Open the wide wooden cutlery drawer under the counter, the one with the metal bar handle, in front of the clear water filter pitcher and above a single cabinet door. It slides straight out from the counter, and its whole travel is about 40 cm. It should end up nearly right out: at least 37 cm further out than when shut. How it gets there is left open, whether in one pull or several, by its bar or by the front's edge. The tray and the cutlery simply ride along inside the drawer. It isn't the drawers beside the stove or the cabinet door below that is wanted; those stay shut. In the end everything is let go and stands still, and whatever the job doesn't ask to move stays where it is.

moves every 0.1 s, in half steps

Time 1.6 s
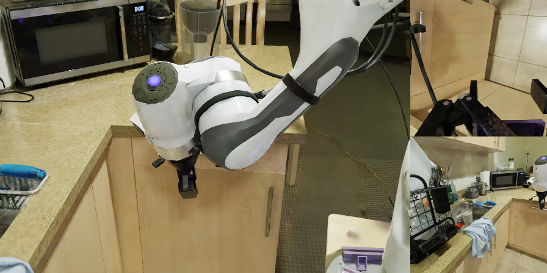C529 R493633447513582555507555417061e586516394

R510554581522500505485
R508552581521502504494
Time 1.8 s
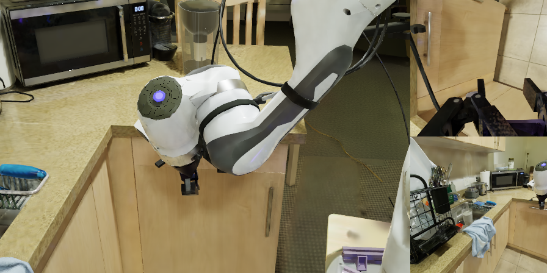C529 R494637453512579560506560420050e582517396

R508554581521502504500
R507554582521502504500
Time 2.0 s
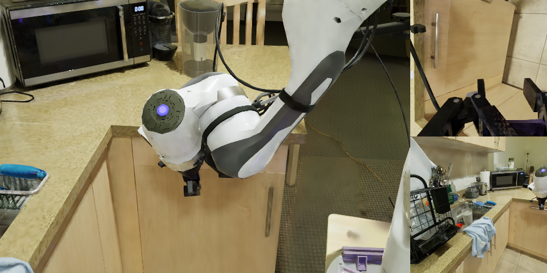C529 R494640459512575565506564424050e579517398

R505552581520500506500
R505552583520500506500
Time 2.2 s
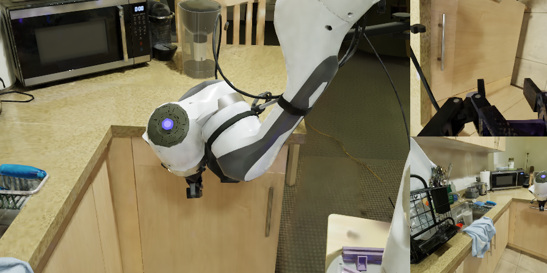C529 R496644465512572569506569427050e575518400

R502550584520500506500
R500548583521500504500
